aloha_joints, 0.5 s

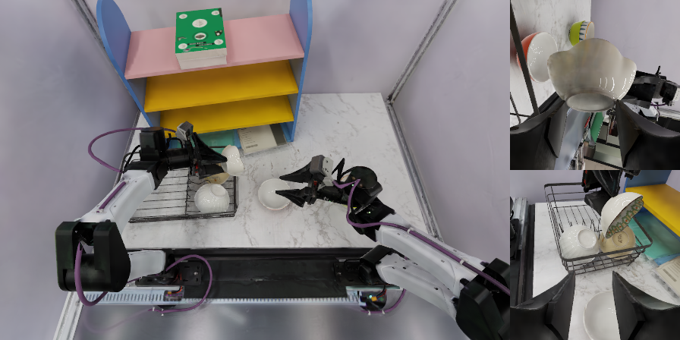R joints 32 55 23 32 -42 -4, 196 -42 239, 25 97 2, 97 -25 8, 39. L joints -1 75 45 -9 63 -51, 279 137 221, 34 -90 -28, 4 -28 96, 52. Camera -109 14 859, 50 3 -87, 0 -100 -3
[-0.023, 1.307, 0.790, -0.149, 1.096, -0.883, 0.63, 0.562, 0.954, 0.409, 0.555, -0.741, -0.073, 0.47]

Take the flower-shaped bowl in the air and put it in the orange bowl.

[-0.189, 1.451, 0.709, 0.494, 1.250, -1.306, 0.48, 0.561, 0.960, 0.408, 0.556, -0.741, -0.073, 0.49]
